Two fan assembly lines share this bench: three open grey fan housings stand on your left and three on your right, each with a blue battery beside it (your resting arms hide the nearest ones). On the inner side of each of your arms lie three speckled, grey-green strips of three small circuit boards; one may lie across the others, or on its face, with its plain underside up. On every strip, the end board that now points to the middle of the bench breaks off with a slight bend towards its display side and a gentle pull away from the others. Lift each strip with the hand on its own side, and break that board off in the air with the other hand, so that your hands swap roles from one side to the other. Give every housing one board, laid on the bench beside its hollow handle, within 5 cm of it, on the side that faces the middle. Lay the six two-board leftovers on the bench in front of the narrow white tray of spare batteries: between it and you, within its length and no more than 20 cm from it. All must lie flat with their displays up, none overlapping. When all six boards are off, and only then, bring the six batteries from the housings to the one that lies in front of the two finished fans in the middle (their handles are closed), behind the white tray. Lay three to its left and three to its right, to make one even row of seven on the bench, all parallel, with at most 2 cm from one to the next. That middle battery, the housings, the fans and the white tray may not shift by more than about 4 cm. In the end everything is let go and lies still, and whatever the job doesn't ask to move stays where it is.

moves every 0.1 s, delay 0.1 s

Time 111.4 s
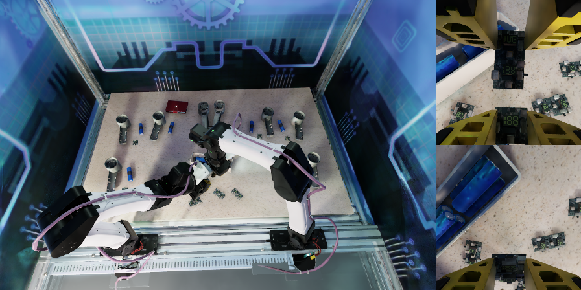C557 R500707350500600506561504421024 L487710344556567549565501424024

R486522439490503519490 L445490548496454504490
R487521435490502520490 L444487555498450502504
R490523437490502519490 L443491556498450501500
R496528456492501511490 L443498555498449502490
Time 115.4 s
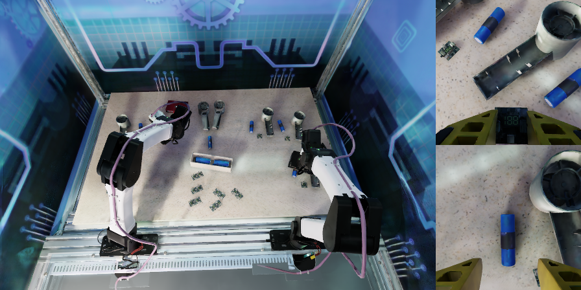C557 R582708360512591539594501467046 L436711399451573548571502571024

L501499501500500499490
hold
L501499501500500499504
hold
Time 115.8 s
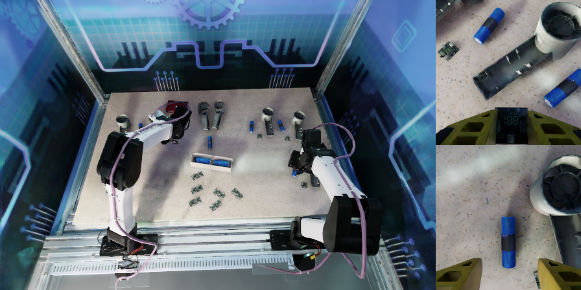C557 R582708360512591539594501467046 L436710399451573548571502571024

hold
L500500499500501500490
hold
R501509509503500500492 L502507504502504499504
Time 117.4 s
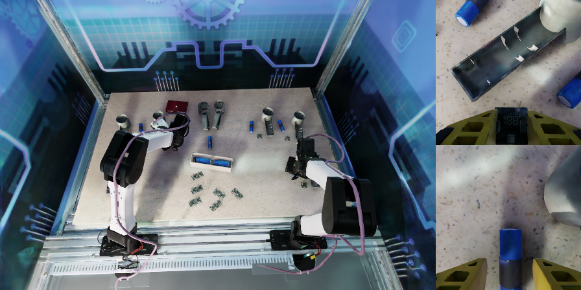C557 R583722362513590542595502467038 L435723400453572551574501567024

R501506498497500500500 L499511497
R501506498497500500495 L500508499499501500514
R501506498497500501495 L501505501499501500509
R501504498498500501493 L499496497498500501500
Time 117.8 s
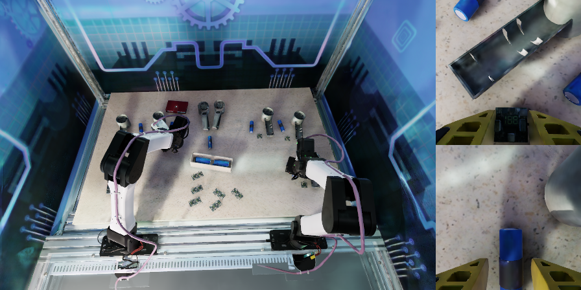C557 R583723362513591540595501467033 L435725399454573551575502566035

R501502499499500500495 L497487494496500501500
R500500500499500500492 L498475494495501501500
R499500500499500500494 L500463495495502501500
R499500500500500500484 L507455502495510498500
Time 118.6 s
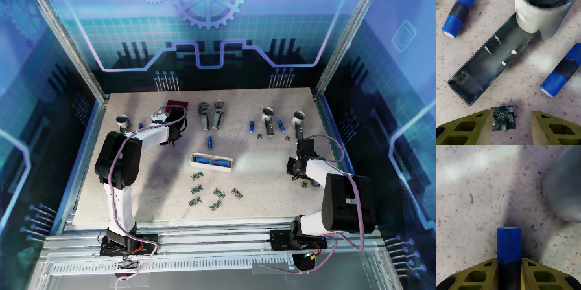C557 R583723360512593535594500467018 L438716403469581550588505547033

R491433498498503501490 L522480518484548492514
R469439519505499505490 L521486516483546494507
R448456532507495509490 L519497514481545496500
R433482533504492511490 L515503512484534498500
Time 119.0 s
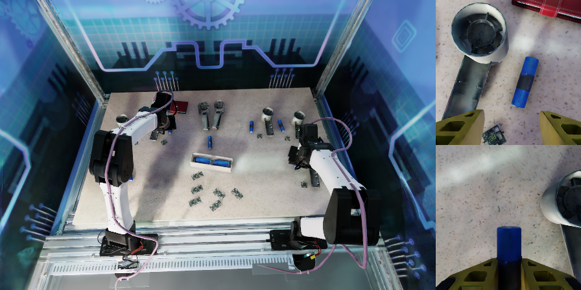C557 R575703366508591541596504472018 L440710413495588548600502507046

R428496535503492512490 L510502509488525499500
R426502536502492512490 L508497503493514499500
R425499539504492512490 L507492502497506498500
R424495544506492513490 L505492498498502498500
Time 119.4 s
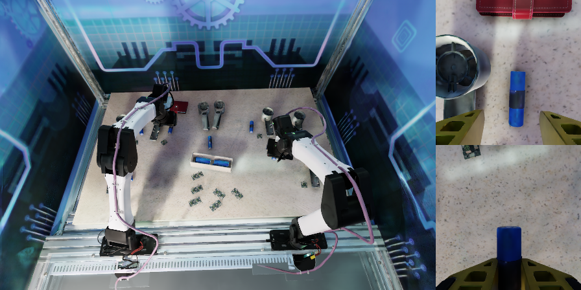C557 R551706374494592538598512485018 L441712417502591541599502489046

R423494545507491513490 L504493498
R422495544506491513490 L504494498
R421496543506490514490 L505493499
R422498543506491514490 L505493499
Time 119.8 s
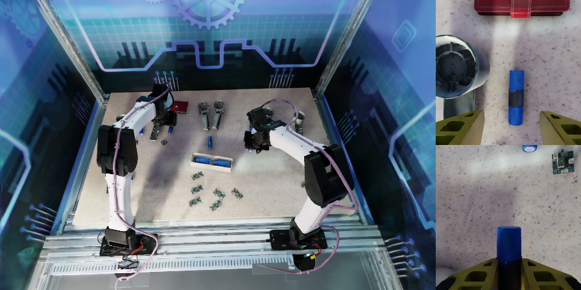C557 R527708386480591538598522499018 L441712417502591540599502489046

R423499543506491513490 L505493499
R436507537505495510490 L504495499
R449514530505498507490 L503498498
R466516519503500504490 L502500498
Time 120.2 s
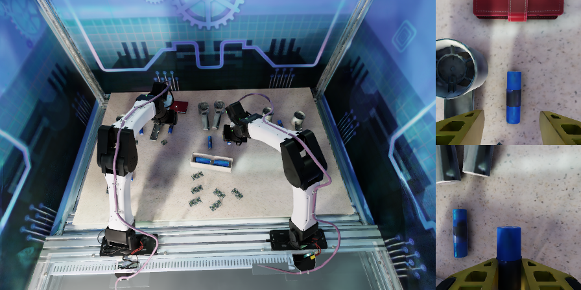C557 R508712395471588537596529508018 L442710417504591540599501488046

R476514513502501503490
R484503512503502503490
R488495511504502503490
R490492511504502503490
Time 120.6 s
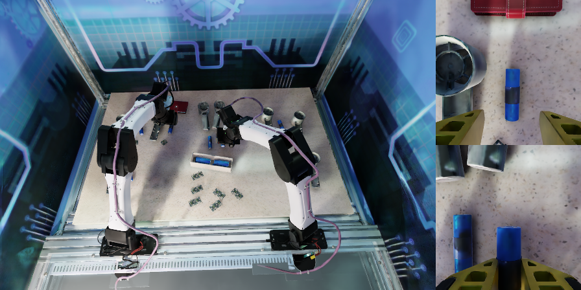C557 R503718396470589535595529508018 L442710416504592539599500488046

R491492510504502503490
R492493509503502503490
R492495508503501503490
R493496507503501502490
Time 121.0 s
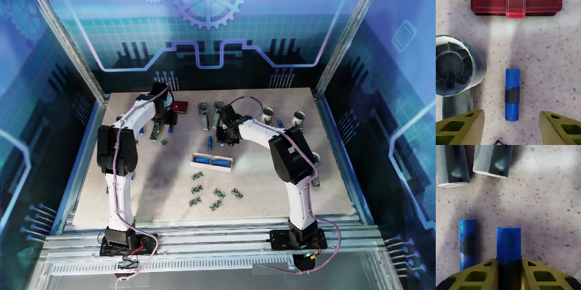C557 R502717397469588537595530508018 L442710416504592539599500488046

R495497504
R498499502
hold
hold
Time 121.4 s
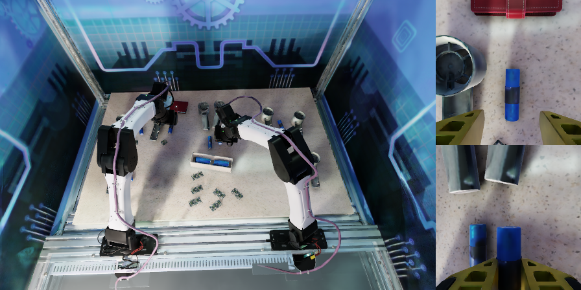C557 R500716398468586538594532508018 L442710416504592539599500488046

hold
hold
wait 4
R498503501501501500490 L502509505503501500486
R494506501 L503519510505503499486
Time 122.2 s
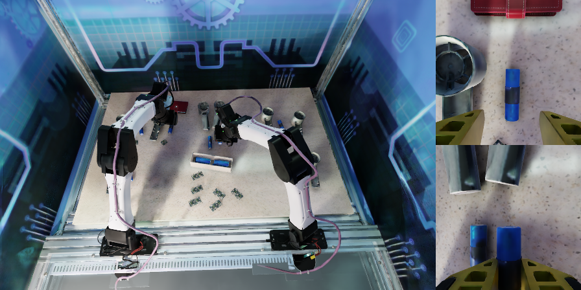C557 R500716398468586539594532508018 L442710417504592540599500488040

R493512501 L503529508504502499493
R493517499 L502538503
R493516498 L502538498499502500500
R495515496 L501534497
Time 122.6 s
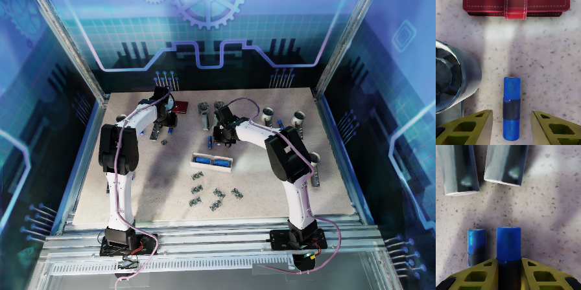C557 R498720399468586540594532508018 L442719418505591541599500488033

R498512495499500500490 L500524497500502500500
R501511493 L500519496499502500500
R503511492497500498490 L500512497
R503511491497500498490 L501510495
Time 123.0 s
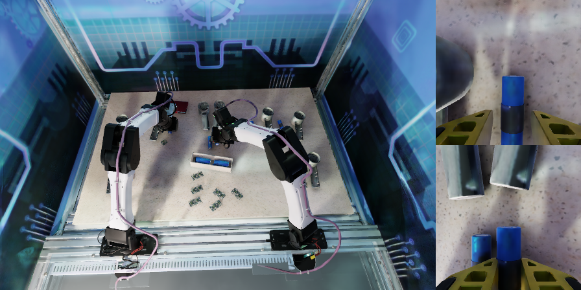C557 R497720400467585541594533508018 L442724418505591540599500488033

R503511491497500498490 L501509495
R503510491497500498490 L501508495
R503509491497500498490 L500508495
R503508493 L500507495
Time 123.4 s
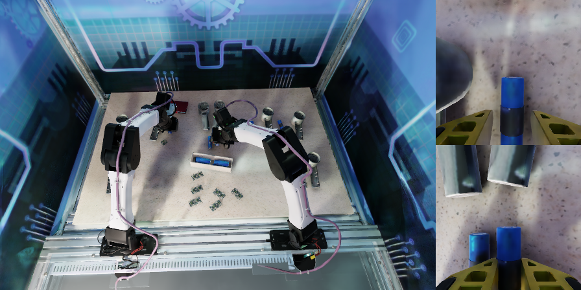C557 R497722399467586540594532508018 L442725418505591541599500488033

R502504496499500499514 L500506495
R502502498 L500502498
R503500499 L500501499500501501493
R503498499500500500494 L500501498500501501493
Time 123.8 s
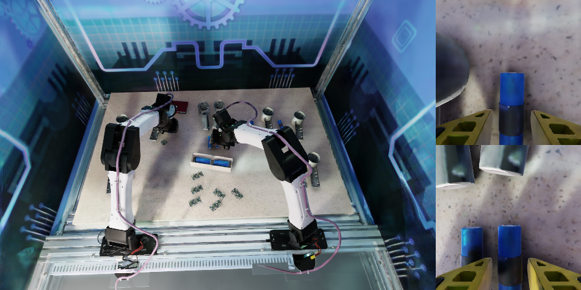C557 R498723398468586539595532508030 L443726417505592540599500488031

R505494496498500499500 L500501498500501501493
R507489493496499498500 L499501498
R507476492496499498500 L499501498499501501486
R507463492496499498500 L499500497499500501487
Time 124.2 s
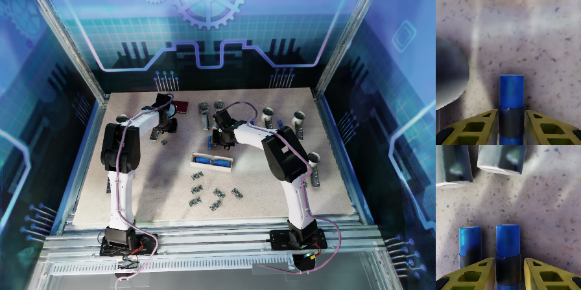C557 R498723397469587538595531507024 L442726417505591541599500487018

R505449495498498499500 L499488493497499500493
R503436501502497501500 L498475488494497499494
R518439508505494500500 L514460485496492493494
R535449511507492499500 L531444484500488486490
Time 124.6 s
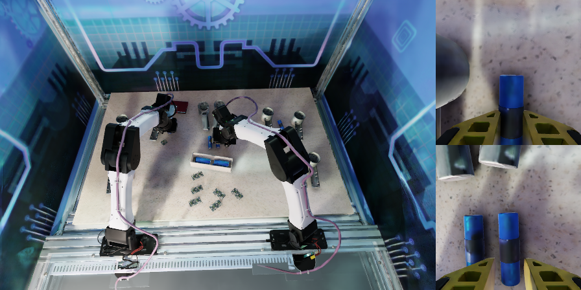C557 R499715396471589535596528507024 L442725415505593537599500488018

R561462512505491495500 L553444480504484479490
R579470512503491493500 L569446478508482474504
R585476508501490492515 L573460471506482474500
R584478504500489492515 L571471471506483474500
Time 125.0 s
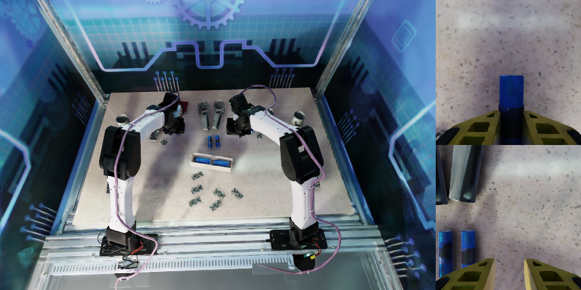C557 R523709404478590538598520509031 L461717405515591538599483499018

R580478503501488493508 L557484478506487481490
R578477502501487493500 L545490485507492488490
R577475505502488493500 L531488497507495492504
R577472509503489493500 L522487502507496494500
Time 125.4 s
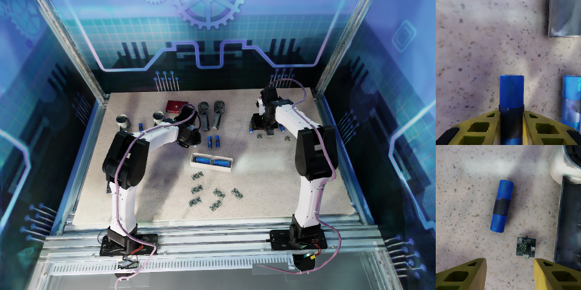C557 R552709408486592535599510512039 L477723394523590536596474505018

R569477521505490493507 L513483507507496495500
R562489530506491493507 L507484507506496496490
R541507526502493496500 L504482509506496497490
R524518519499495498500 L504481510506497497504
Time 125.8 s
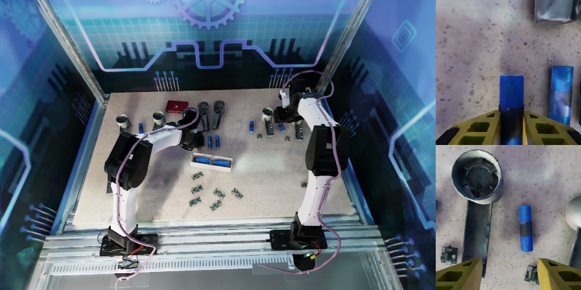C557 R573705416492591540599502514045 L479723393524590537596472505018

R509509512500495500500 L504480510506497497500
R503495510503496501500 L504480510506497497490
R500485509505496501500 L504480510506497497490
R499484510505496501500 L504481509506497498504
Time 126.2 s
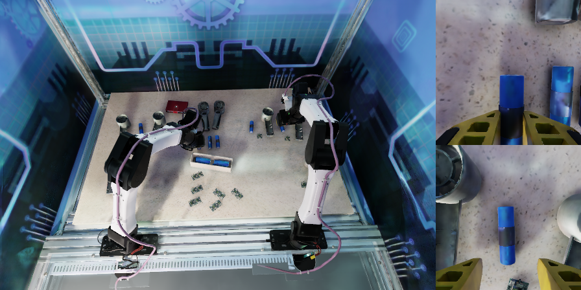C557 R577712417493593536599501515045 L479723393524590537596472506018

R499484510505497501500 L503482508505498498500
R499484510505497502500 L503484507505499499490
R499487507504498502500 L502488506504499499490
R499492503502498502500 L501493505502499500504
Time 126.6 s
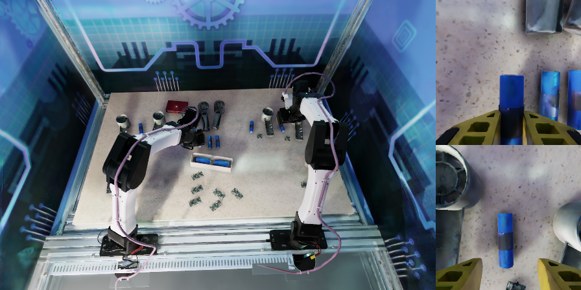C557 R577710419493592538599501517045 L479720395525588541595470506018

R500495501 L501497503
R500496501 L501498502500500500490
R500497500
L500502499499501500504
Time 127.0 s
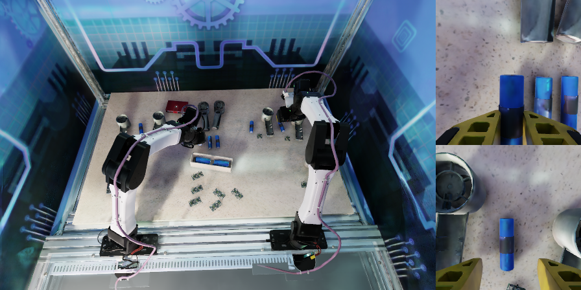C557 R577709420491591540598502518045 L480718396525587543595470506018

L500502499
L500502499
L499502499499500500490
L499503498
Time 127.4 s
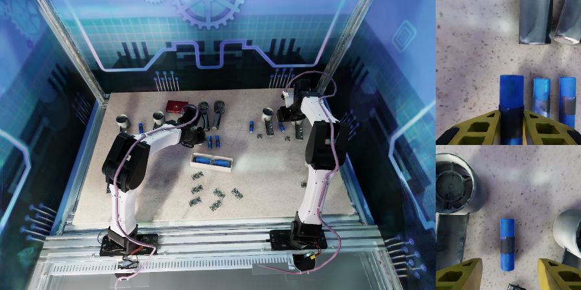C557 R576709420491591540598502519045 L480718396525587543595470506018

L499504498499500500504
L499504498
L499504498499500501490
L499504498
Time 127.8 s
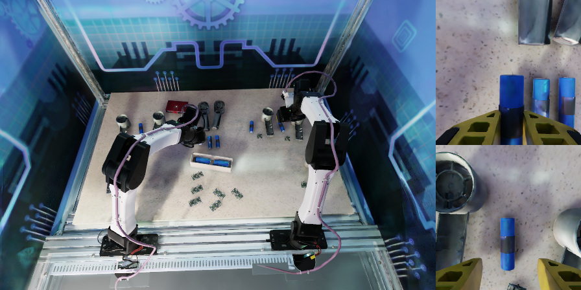C557 R576709420491591539598502519045 L480718396525587543595470506018

L499504498499500500504
L499504498
R500509506502501500492 L502505497500500500490
R500519512504502499492 L504508496
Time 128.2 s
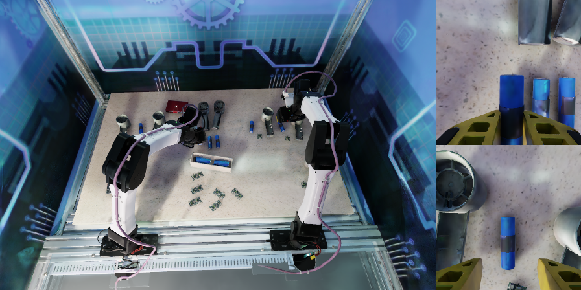C557 R576709420491592539598502519044 L480718396525587543595470506018

R499529512504502499500 L505514497500500500504
R498540510 L506519497
R498549502498501500500 L505522498
R499551499497501500500 L504524498499499501490
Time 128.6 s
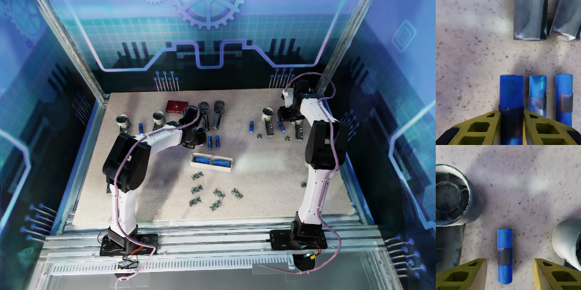C557 R577713423491590543598501518038 L482718395526586544595469505018

R499543497496501500500 L501523498
R497535496497501500500 L499522498498499502504
R497527497 L498519498
R497524496 L498518498498499502490
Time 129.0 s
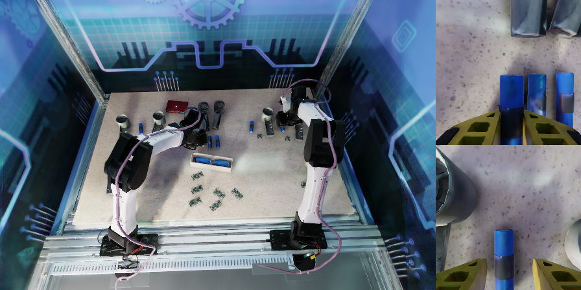C557 R577719422491590542598502518038 L482720395526586543595468505018

R498522496497501500500 L498518498
R498522495497501500500 L498518498498499502504
R498521495497501500500 L498516498
R497521495497501500500 L499510499499500501490
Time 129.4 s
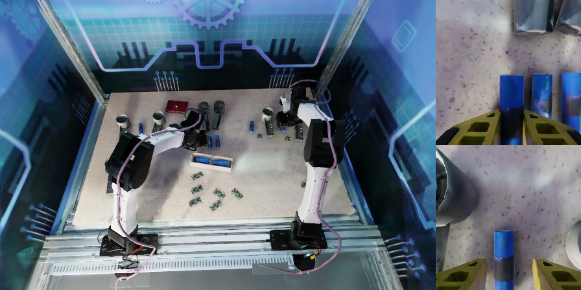C557 R577719422491590542598502518038 L482724395525587542595470506018

R498519496497501500495 L500503501501500500514
R499512497498501500495 L501498502501500500505
R500505499499501499492 L499497501
R500499501500500499495 L496498499
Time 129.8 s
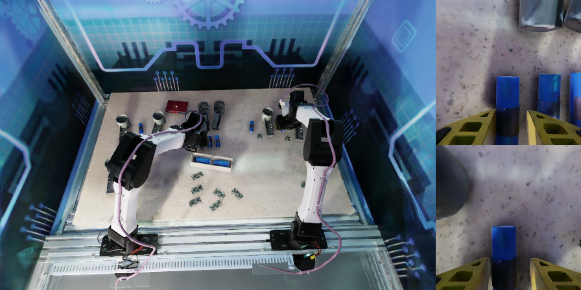C557 R576724421491591539598503517032 L482724395525587543595470506024

R500499500500500499493 L494494495498500501505
R500499500500500499495 L492489492496500502505
R500499500500500499483 L492477491496500503500
R501499500500500499486 L492464490495500503500
